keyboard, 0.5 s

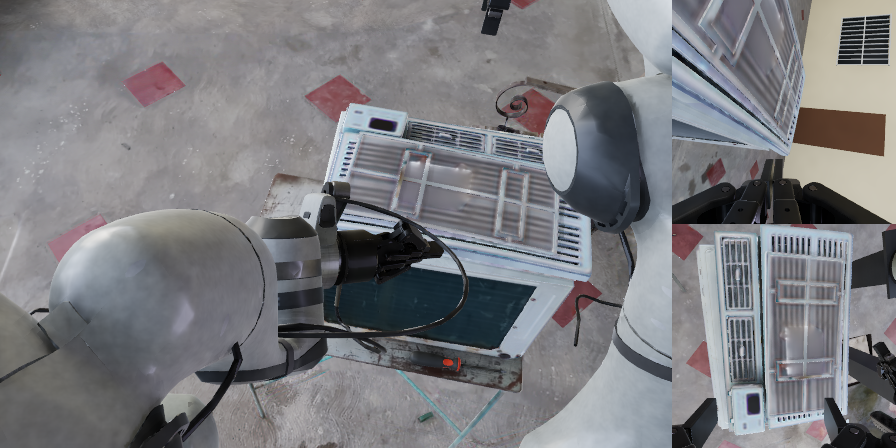R 226 529 708, -8 97 -25, -20 -26 -94, 88. L 146 728 435, 91 32 28, 29 -95 13, 4. Camera 1152, 0 83 55, 100 0 0

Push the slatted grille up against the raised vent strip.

L> a13 r28 s1 z66
